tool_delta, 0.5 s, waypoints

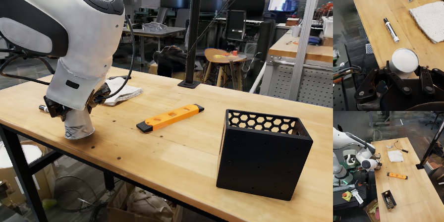R -222 265 501, -39 79 48, 77 -1 64, 61. Camera 327, 1 45 89, 100 -3 0

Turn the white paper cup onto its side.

R512509495501450501499
